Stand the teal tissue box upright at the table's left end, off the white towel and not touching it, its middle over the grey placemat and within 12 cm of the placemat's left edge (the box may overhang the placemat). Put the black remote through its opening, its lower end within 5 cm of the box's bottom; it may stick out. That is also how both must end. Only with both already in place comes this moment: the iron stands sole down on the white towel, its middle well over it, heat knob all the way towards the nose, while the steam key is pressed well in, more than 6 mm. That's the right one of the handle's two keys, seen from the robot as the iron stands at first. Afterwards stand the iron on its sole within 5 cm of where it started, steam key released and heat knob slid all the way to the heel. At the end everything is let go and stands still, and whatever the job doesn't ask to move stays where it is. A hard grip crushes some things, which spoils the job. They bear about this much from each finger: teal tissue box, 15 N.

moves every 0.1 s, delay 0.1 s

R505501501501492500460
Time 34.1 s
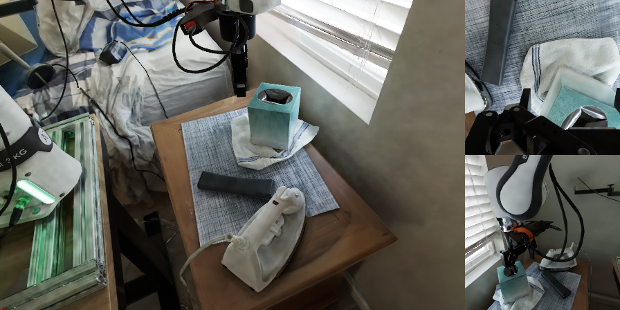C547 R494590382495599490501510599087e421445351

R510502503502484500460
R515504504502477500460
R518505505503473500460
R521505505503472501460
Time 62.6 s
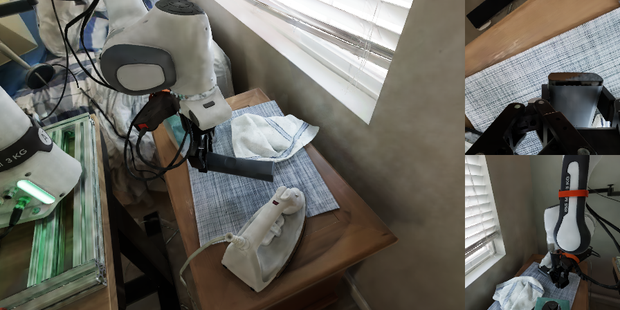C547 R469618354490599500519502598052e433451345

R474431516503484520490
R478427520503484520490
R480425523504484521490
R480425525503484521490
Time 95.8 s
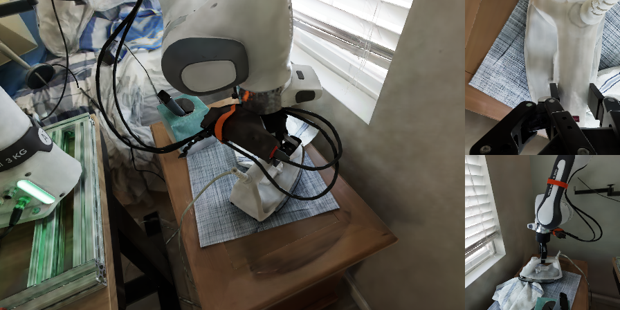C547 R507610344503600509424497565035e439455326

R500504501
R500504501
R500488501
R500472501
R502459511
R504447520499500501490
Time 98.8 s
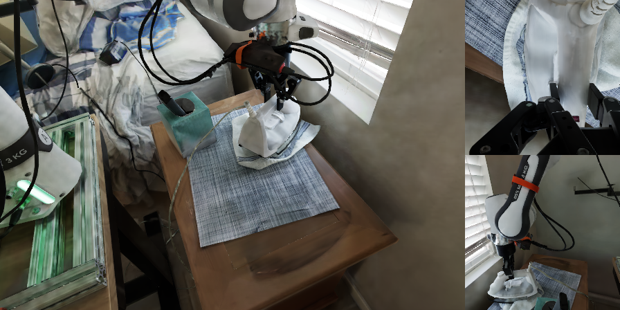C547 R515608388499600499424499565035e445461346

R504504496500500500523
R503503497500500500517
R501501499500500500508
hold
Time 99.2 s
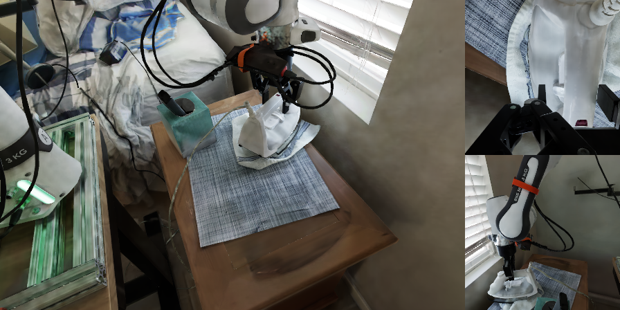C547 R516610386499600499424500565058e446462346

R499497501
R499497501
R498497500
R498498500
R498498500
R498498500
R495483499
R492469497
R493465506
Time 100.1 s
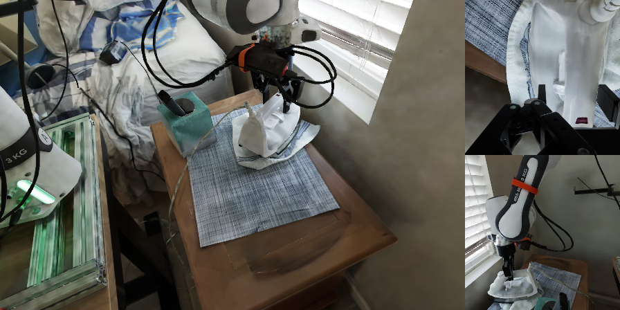C547 R516609387499600500424500565058e446461346

R492468512
R491476515
R492487516500502503500
R493495515500502503500
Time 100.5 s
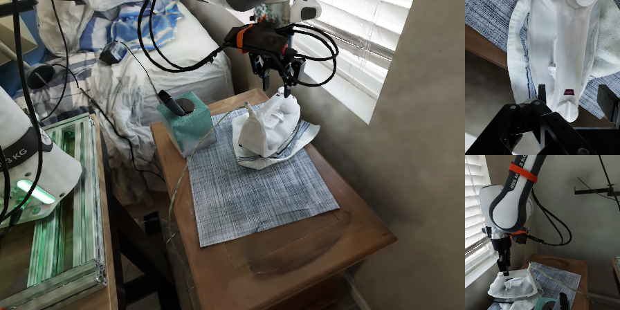C547 R517600391501600499423501564058e442457346

R496499514500502503500
R498500513500502503500
R499501512500503503500
R500502512500503503500
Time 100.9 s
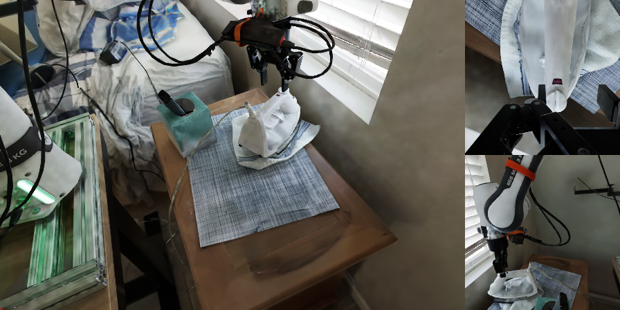C547 R516599395502600499423502563058e441457348

R500504511500503503500
R500505512500502503500
R500505509500502503500
R500505506500502503500
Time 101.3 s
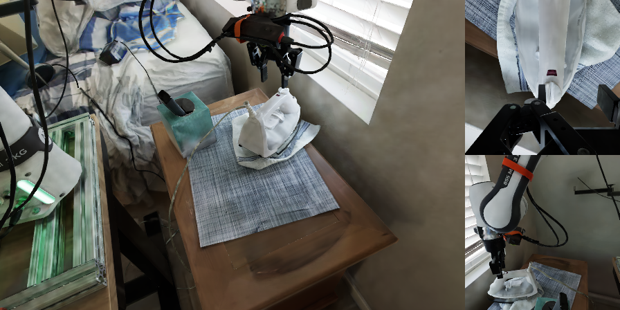C547 R516599398502600500423502564058e441458349

R499504503500502503500
R499504501500503503500
R499503501500502503500
R499503501
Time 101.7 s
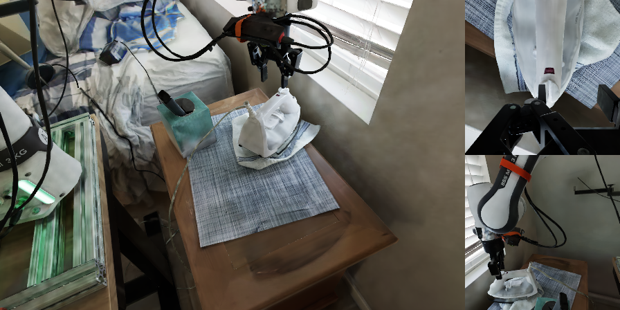C547 R516599399500600499424501565058e442458349

R500501501
hold
hold
hold
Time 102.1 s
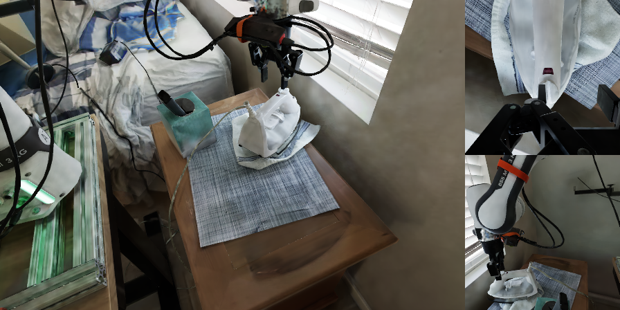C547 R516600399499600499424499566058e442459350

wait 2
R501500503
R502501506
R503505507
R503508507
R503512504
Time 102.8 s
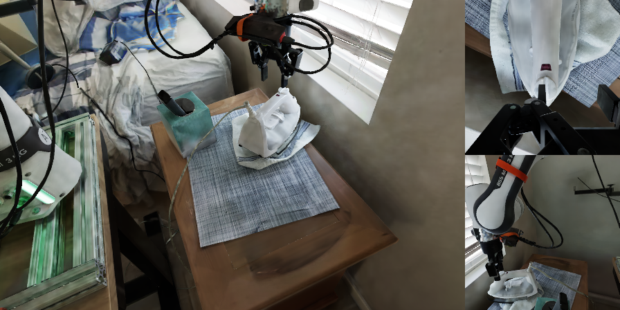C547 R516600401499600500424499565058e443459350

R503514502
R504514500
R504513500
R505513500
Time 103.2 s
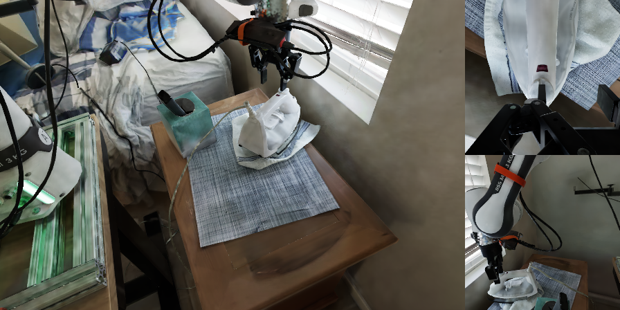C547 R516603402497600500424498565058e444461351

R505513500
R504513499
R504513499
R504513499
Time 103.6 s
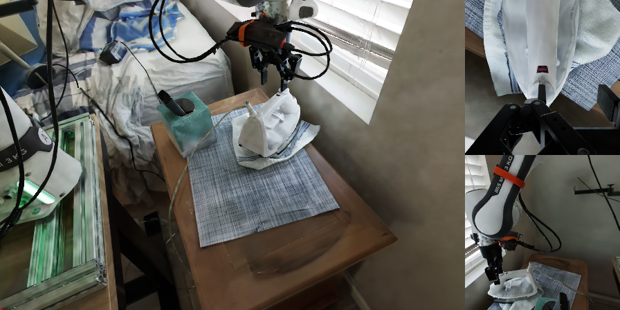C547 R516604402497600499424498565058e445462351

R504512499
R504512499
R504512499
R504511499
R504511499
R504511499
R504505499
R504498500
R504491500
R504485500
R502486499
R500488499
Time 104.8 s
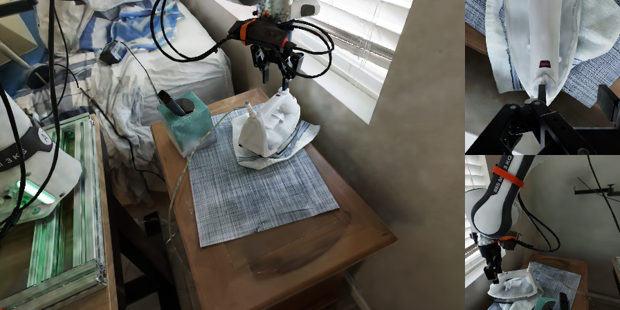C547 R518603402498600500424499565058e445462351

R498491498
R498493498
R497495498
R497495498
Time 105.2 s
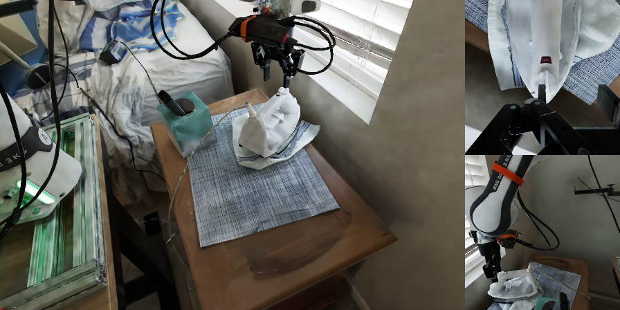C547 R518601402499600500424499565058e444461351

R497495498
R497496497
R497497497
R497499497
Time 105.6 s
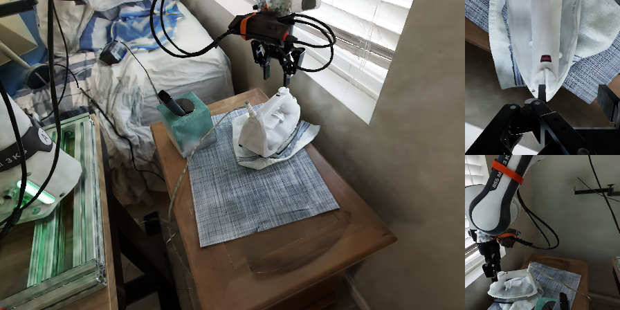C547 R518600402499600499424500565058e444461351

R498500498
hold
hold
hold
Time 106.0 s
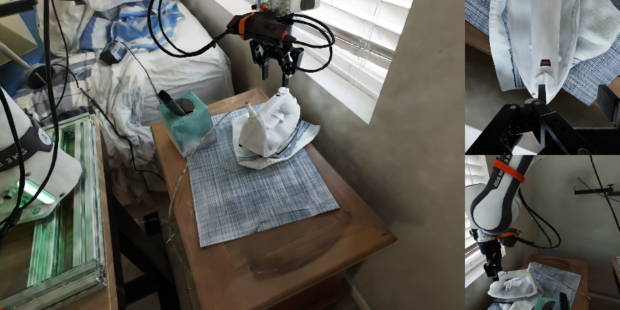C547 R517600402499600499424499565058e443460351

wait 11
R501505501
R501510501
R501514500500500499500
R501517500
R501518499
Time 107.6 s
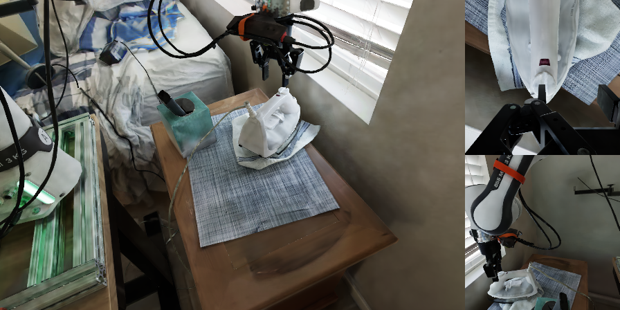C547 R517601402499600500424499565058e444460351

R502518499
R503517499
R503517499
R503514499
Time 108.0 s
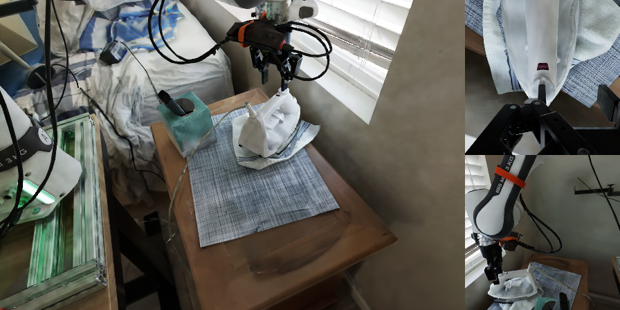C547 R517604402499600501425498566058e445462351

R503514498
R503513498
R503513498
R503513498
R503513498
R502512499
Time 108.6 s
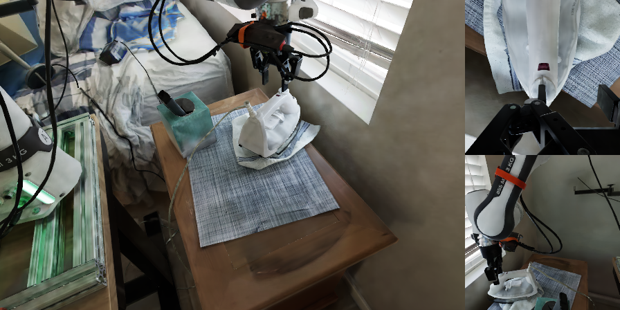C547 R517604402499600501425499566058e445462351

R502509500
R502505500
R501504499
R501504499
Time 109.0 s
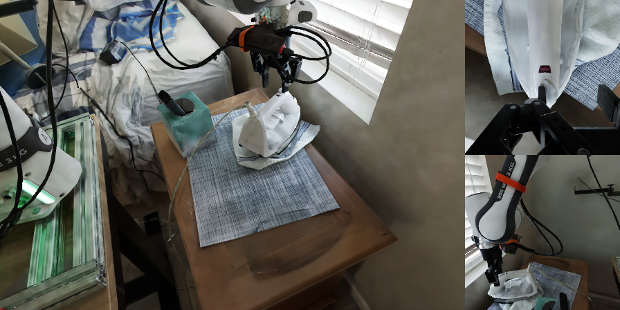C547 R517606402500600500424500565058e446463352

R502491499
R502478500
R500476488
R496474475
R491478462
R486483452
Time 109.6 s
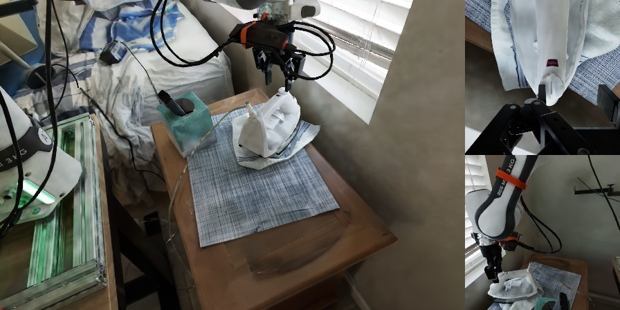C547 R519603400502600500425501566058e445462351

R484495461
R485504474
R488515488
R491523496
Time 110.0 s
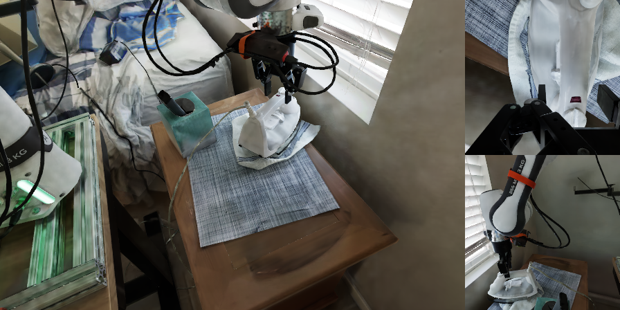C547 R517605389500600499426501567058e444460347

R495517499
R498510500
hold
R502494501
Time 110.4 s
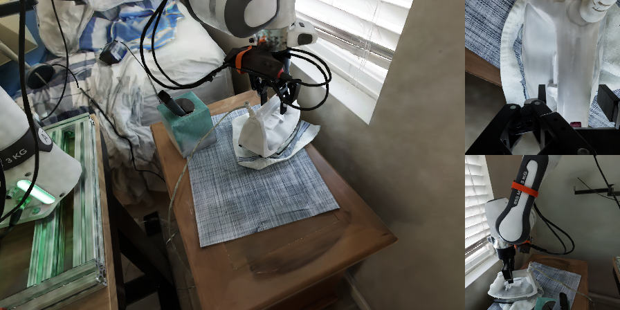C547 R515612388499600499425499567058e447463348

R503491501500498498460
R503491500500498499460
R501492499500498499460
R500494498500499500460
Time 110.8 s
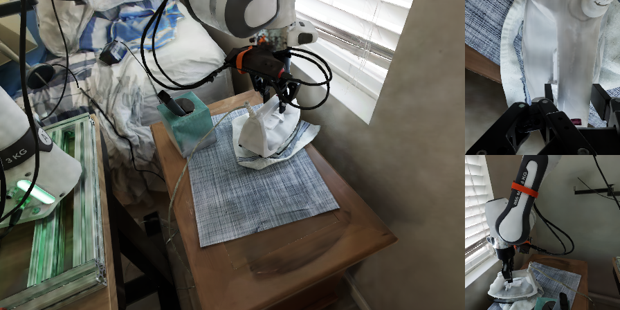C547 R515611389500600500425500566041e447463348

R498496498499500500464
R498497498499500500465
R498497498500500500465
R498497498500500500465
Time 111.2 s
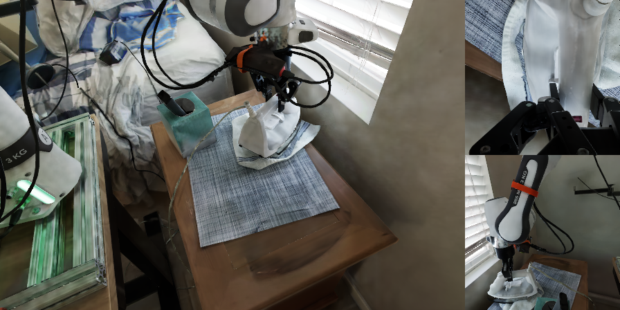C547 R516611389500600500424500565035e446462348

R498497498
R498497498
R499498498
R499498499
R500481500
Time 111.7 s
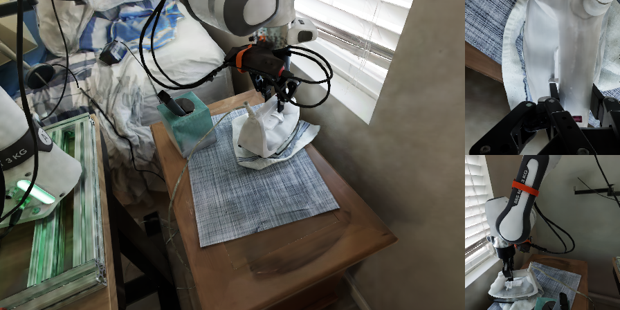C547 R515610388500600499424501565035e446462348

R501464500
R500458487
R499457475
R498464472
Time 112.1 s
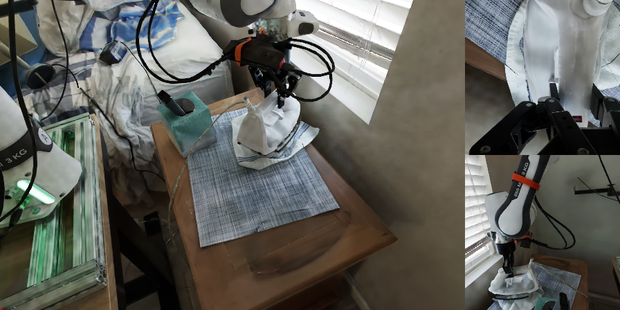C547 R515605386500600499424501565035e443458346

R495476464
R494486461
R494492460
R496495459
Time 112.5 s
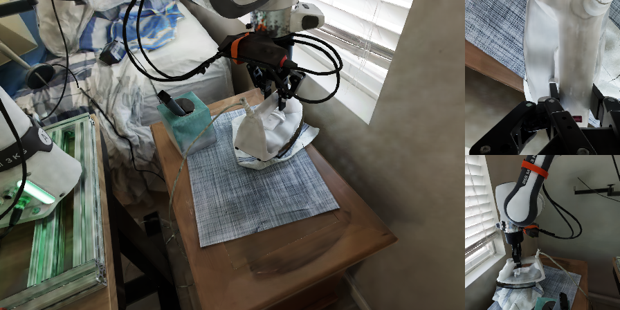C547 R514599374500600498424501565035e437453341

R499495459
R501494460
R503493459502500498490
R503493458502500497490
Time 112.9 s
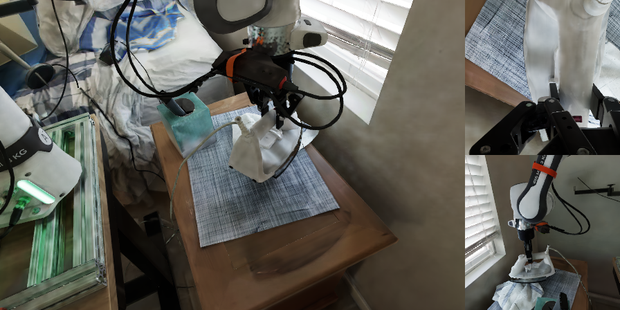C547 R511600360498600498424500565035e435451336

R504493459502500497490
R504493458502500497490
R504493458501500497490
R505493458501500497490
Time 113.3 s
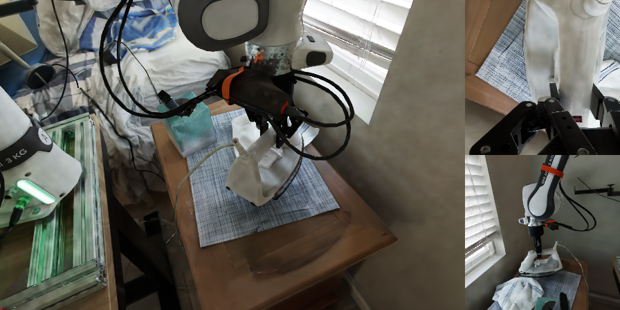C547 R509600346497600498424499565035e433450332

R505493458501500497490
R505493457502500497490
R506494457502500497490
R506494456501500497490
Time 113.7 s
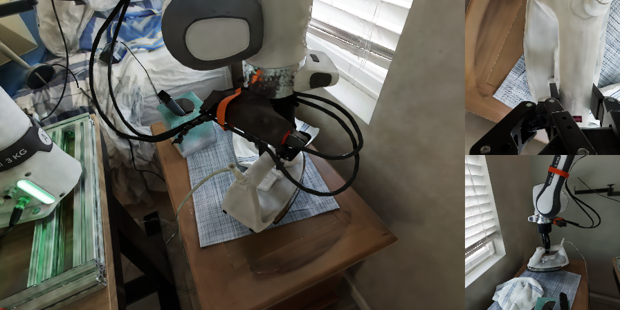C547 R507601332497600499424499564035e432449328

R506494455501500497490
R506495456501500497490
R507503463501500496490
R508512469501500496490
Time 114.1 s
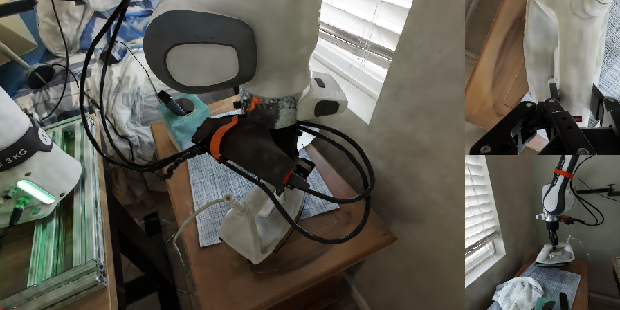C547 R506601317497600499423499564035e431450323

R509521483501500497490
R510529494501499497490
R512529501
R512526502
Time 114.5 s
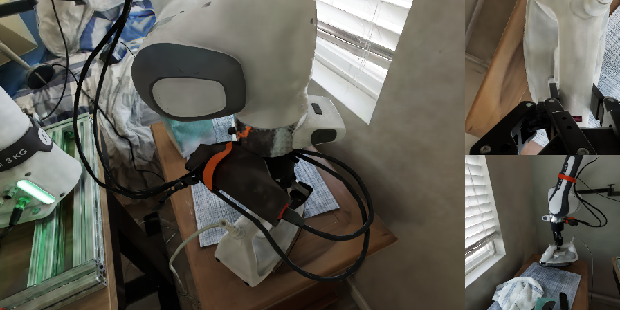C547 R504606311498600499424499565035e433451320

R513521502
R514518500
R515511500
R516507499
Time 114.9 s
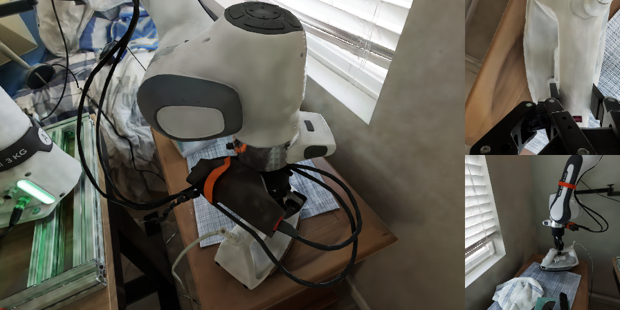C547 R503612312498600500423498564035e437454319

R517503499
R518502499
R518501499499501497523
R517501500499501498523
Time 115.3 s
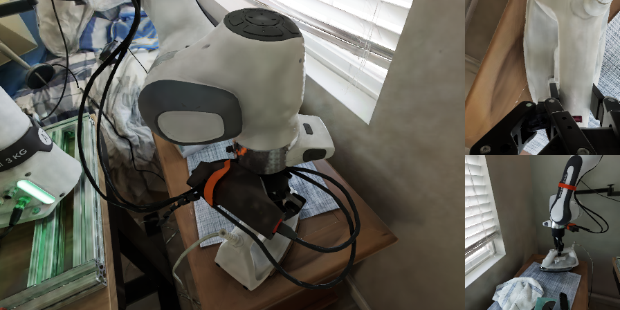C547 R503613312498600500423499563035e438455319

R515502500500501498523
R508504501500501499517
R501507502500501501508
R496509502
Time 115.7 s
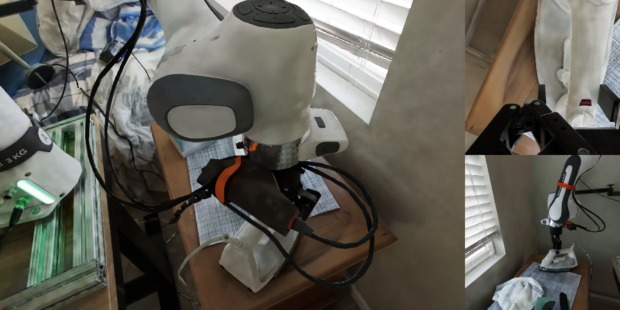C547 R508611311502600499423502563058e438455319

R495509502
R496507501
R497504500
hold
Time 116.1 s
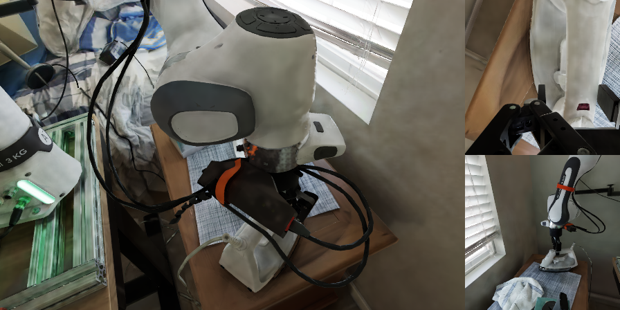C547 R507613312500600499423500564058e439456319

hold
R500498500
R496479499
R492460498
R488457501496492499500
R482458504493485500500
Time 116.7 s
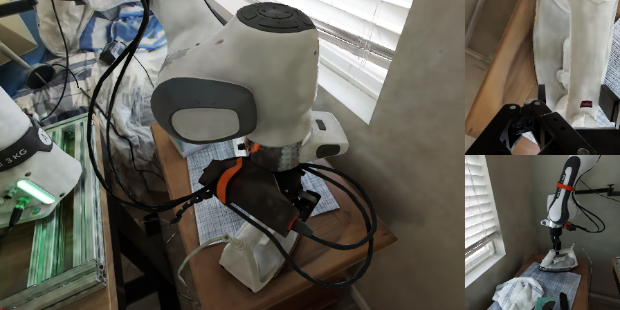C547 R508611311501600499423502564058e438455319

R477469507490478500500
R475480509489476501500
R475489509489476501500
R478493509489476501500
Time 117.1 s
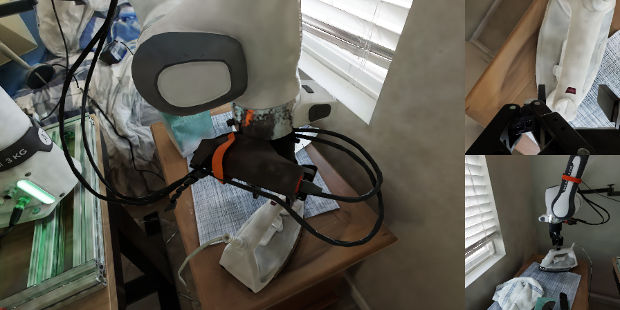C547 R506603313503599489412508546058e432450324

R482494509489476500500
R484494509489477499500
R485494509489477498500
R485494510489477498500
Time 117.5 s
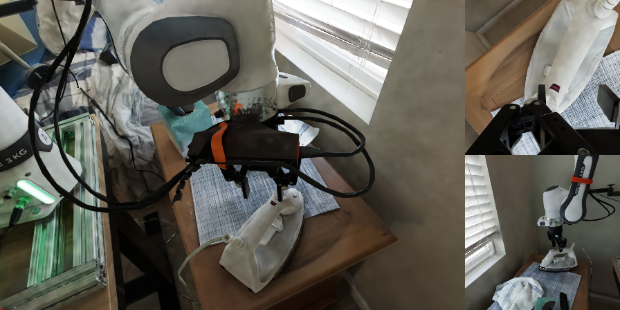C547 R502603315507597478403511521058e431449328

R486495510490477498468
R487495510490477498468
R488496510490477498471
R488496510490477499480
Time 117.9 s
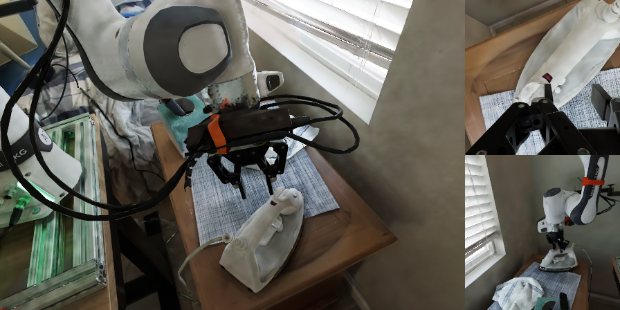C547 R500603317515594469401514495041e430448332

R488497510490477499489
R489497509489477499500
R489498507488477499500
R490498506487478498500
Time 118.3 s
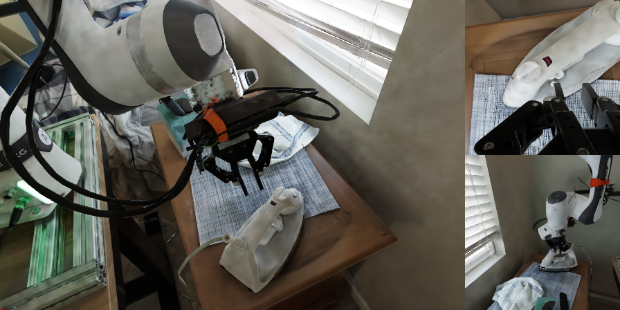C547 R498604320524590465406513469026e430448334

R491499506487478498500
R491500506488478498500
R492501507488478499500
R492501507488478499500
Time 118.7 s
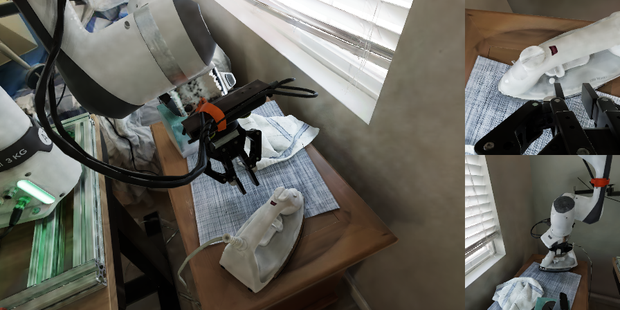C547 R496604322535585461416509446026e430448337

R493501506491484499500
R492502507491484499500
R492503507490482499500
R492502506492486499500
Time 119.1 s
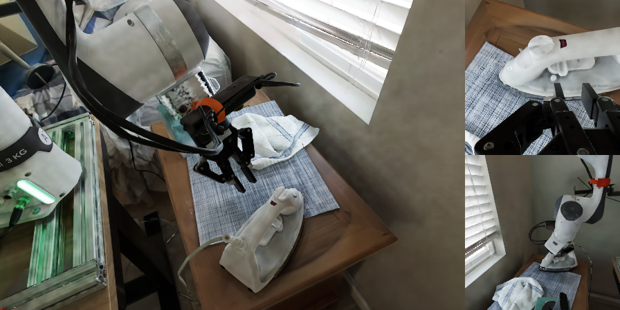C547 R496605324543581461429504430026e430448339

R493502505495491499500
R494501503498496499500
R495500502
R495500501
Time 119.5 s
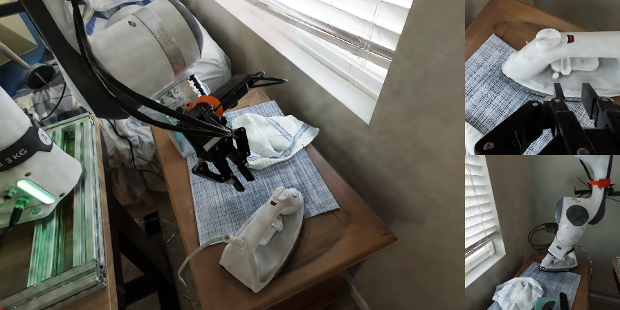C547 R495606325548579461436501423026e430448340

R495500501
R495500501
R497499500
R498498499
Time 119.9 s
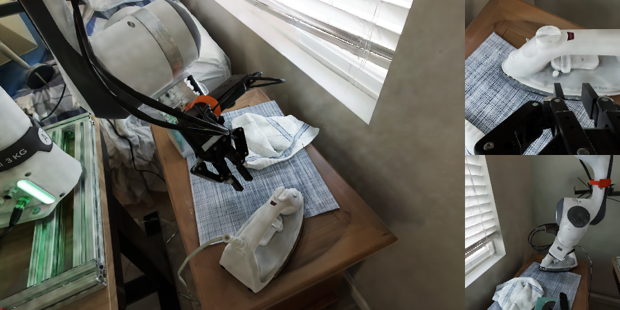C547 R494606326548579461436501423026e430448340

R500498498
R500498498
R500498499
R501497500
